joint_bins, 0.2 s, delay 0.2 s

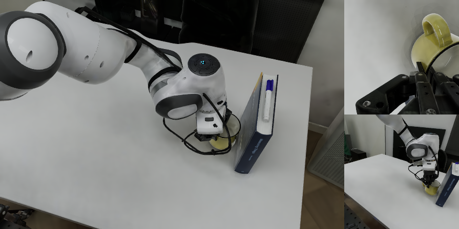R joints 26 59 -44 -109 65 150 63, 588 -226 68, 11 -16 -98, 86 -49 18, 9. Camera 53 -264 931, 54 18 -82, 31 -95 0

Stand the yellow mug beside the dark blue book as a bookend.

128 128 128 128 128 128 128 10
